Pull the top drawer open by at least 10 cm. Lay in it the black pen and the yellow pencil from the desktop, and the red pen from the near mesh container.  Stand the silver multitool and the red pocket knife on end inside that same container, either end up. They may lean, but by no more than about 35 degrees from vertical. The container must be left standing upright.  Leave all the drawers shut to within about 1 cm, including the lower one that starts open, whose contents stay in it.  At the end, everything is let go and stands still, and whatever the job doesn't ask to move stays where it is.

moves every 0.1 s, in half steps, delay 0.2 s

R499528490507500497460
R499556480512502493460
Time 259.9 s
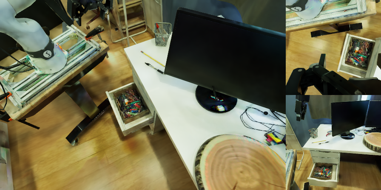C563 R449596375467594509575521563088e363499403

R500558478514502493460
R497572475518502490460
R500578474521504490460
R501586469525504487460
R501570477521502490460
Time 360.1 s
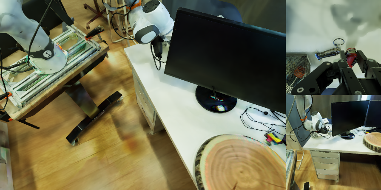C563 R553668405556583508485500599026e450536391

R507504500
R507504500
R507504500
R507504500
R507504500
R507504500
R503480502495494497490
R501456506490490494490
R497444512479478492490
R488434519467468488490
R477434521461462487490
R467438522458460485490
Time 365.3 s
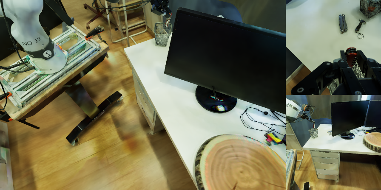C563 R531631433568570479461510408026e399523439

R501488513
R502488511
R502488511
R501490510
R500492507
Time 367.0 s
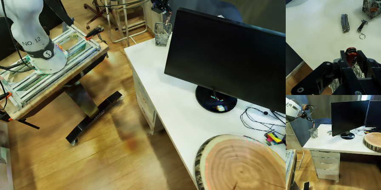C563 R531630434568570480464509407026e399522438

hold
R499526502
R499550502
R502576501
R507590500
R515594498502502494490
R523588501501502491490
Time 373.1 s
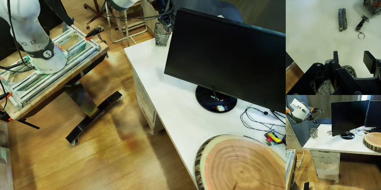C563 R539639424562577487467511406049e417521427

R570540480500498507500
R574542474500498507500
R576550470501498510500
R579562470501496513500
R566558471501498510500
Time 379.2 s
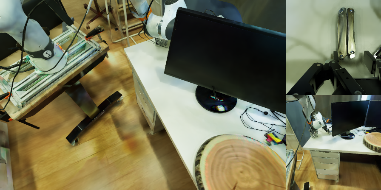C563 R573678413549587495472511405049e457553396

R512506500499498497460
R507500497499500497463
R502496497498500499469
R499496497498500499469
R497496498500500500469
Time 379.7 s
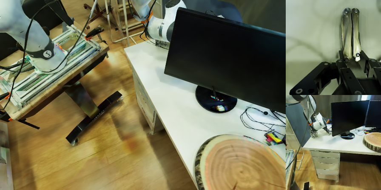C563 R575680414551586497473512404031e458557396

R497496501
R496496502
R496496502
R496496502
R496486502
R497476501
R496460500
R496442500
R493434500
R488432497
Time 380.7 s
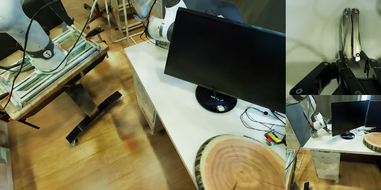C563 R576678414552585497474513404031e458556395

R480450494498502506490
R477470492497502508490
R474484493497502508490
R475492494497500508490
R477492495498500506490
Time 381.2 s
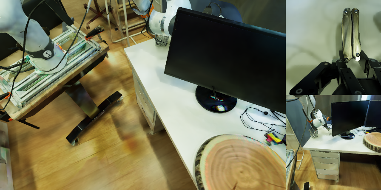C563 R578670415554584497474514404031e456551395

R480490494498500506490
R484488495
R489490495
R493492496
hold
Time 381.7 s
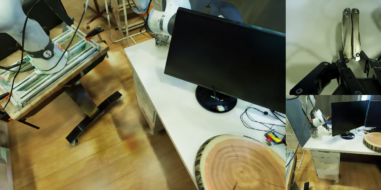C563 R575670414552586497473513405031e456549394

hold
R502506501
R504504500
R506504502
R506504502
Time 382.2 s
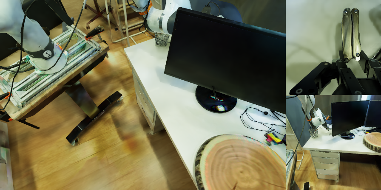C563 R574669414551586496473512404031e455547394

R506504502
R506504502
R506502502
R506502502
R500478504506506502490
R496452507509510504490
R482434513520520510490
R469424516525528516490
R452424519531534522490
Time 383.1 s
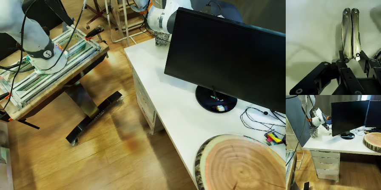C563 R574667415550587498471515405031e455546392

R438430519534536524490
R430436520534536524490
R429440519534536524490
R429442519534536524490
R429442519536538525490
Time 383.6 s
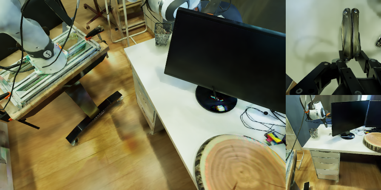C563 R570654419540591507450529418031e451537384

R430442517536540525490
R430444517535540527490
R430446517533542526490
R430446517533542526490
R429450519533542526490
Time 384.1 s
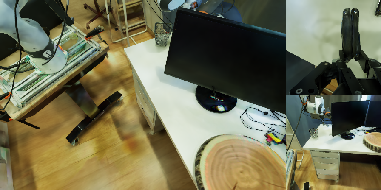C563 R562644424530593522430537439031e447529377

R429452519533542526490
R427456517533544526490
R427458517533544526490
R425462516533544526490
R427464517533544526490
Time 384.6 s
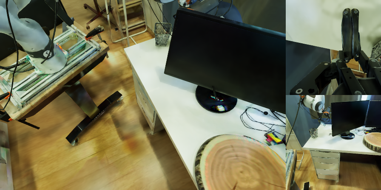C563 R553636430523590538414537466031e441523370

R427468517532544528490
R428472516532544525490
R427478517532544525490
R427484517530544524490
R427488517529544526490
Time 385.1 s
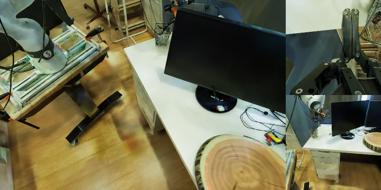C563 R541629437520582554404527494031e436518364

R431492515527544524490
R450496508519534519490
R456498505516532515490
R465500506516530515490
R469500508516528515490
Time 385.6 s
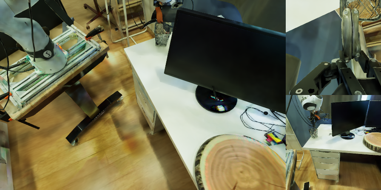C563 R530626442521573565402513518031e431516357

R475502505515524514490
R483508504511520512490
R490514501509518508490
R493518500507516507490
R493520500507516507490
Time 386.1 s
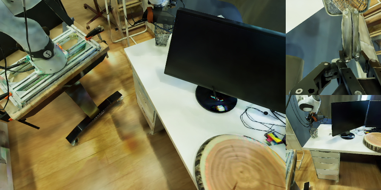C563 R524626444524569568404505529031e429517353

R494520501507514507490
R497516498506512506490
R499510497502510504490
R502506497501508503490
R503504495501508503490
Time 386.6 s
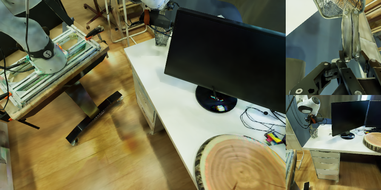C563 R523629445525567570406501533031e431520350

R502504494501506503490
R502504494501506503490
R500504496499506502490
R499504497
R498502499
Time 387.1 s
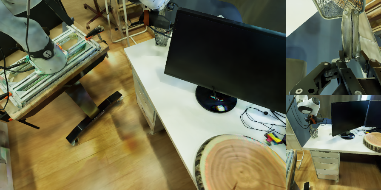C563 R523629445526567570406500535031e431520349

hold
hold
hold
hold
R502530501
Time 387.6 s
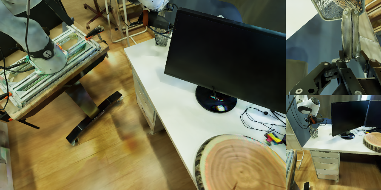C563 R523629444527567569407500536031e432521349

R502560501
R502560501
R503578502
R508582503
R513578501500494496490
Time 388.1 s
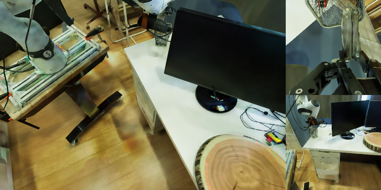C563 R522635444527568568408499538031e434524348

R517572504500494496490
R521564504500494496490
R521556504500494496490
R520548506499494494490
R517540506499494494490
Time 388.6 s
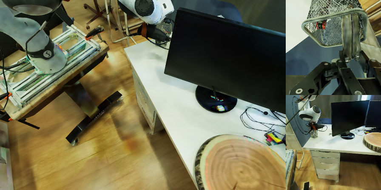C563 R522646443527568569408497539031e440533345

R516536505499494494490
R514534504499494494490
R514534504499494494490
R512534503497494493490
R512532503497494493490
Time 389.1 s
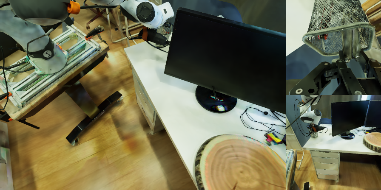C563 R523651443527567569408497539031e443538344

R511528505497494493490
R509522504499492494490
R509518504499492494490
R509516504498492496490
R508514503498492496490
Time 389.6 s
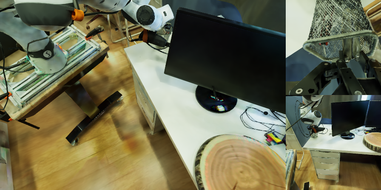C563 R523654443527567569408497539031e444541343

R507514504496492495490
R504512505498494496514
R501508506499496497511
R501504503500498500511
R500502500500498500505
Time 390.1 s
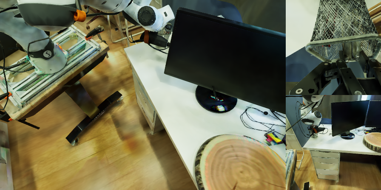C563 R524655443527567569407500537033e445542344

hold
R497502498
R497502498
hold
hold
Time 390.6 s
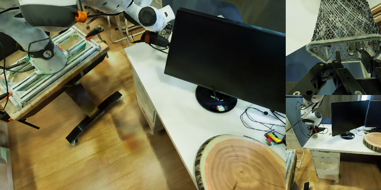C563 R525656444527567569407500536042e445542344

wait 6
R495474492
R493450486
R490428482490500505500
R487414480480502509500
R484414480464502515500
R479420484452504519500
R475432479442506520500
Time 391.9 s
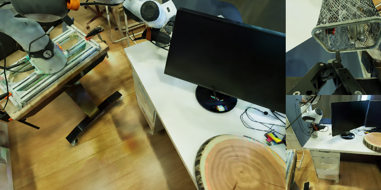C563 R526649443525568569406500534042e442534348

R477430476440506519500
R476440470448508514500
R474458467459508512500
R473482464470508509500
R470504464476508511500
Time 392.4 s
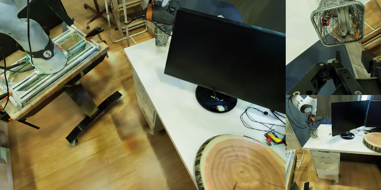C563 R522639442515588544405500533042e431512376

R475514472485508509500
R472514480487506509500
R470512483486506507500
R468508484485506509500
R472506489487506506500
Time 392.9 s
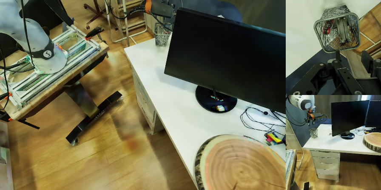C563 R520637437512594532406501534042e425508382

R477502492492504505500
R480504494495504504500
R482506495498504503500
R482506495498504503500
R483506496
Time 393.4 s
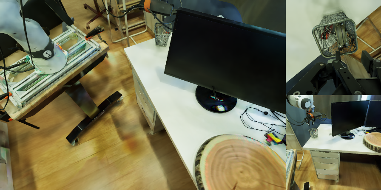C563 R518637436510596526406501534042e424507384

R485506498
R489502498
R494500498
hold
hold
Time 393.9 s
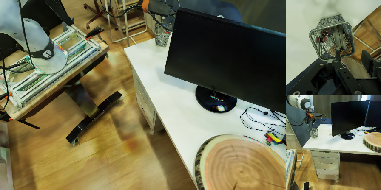C563 R516638435509596526407500536042e424507384

hold
hold
hold
hold
hold
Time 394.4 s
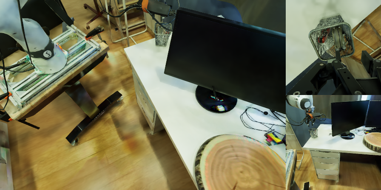C563 R516638435509596525407500536042e423507384

hold
hold
hold
hold
hold
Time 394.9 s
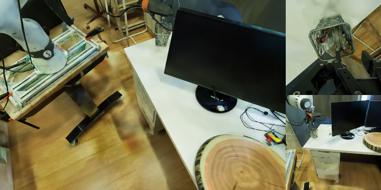C563 R516638435509596525407500536042e423507384

hold
hold
hold
hold
hold
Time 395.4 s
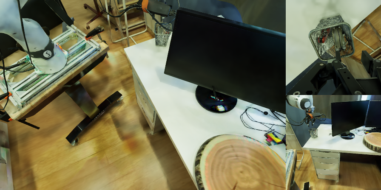C563 R516638435509596525407500536042e423507384

done
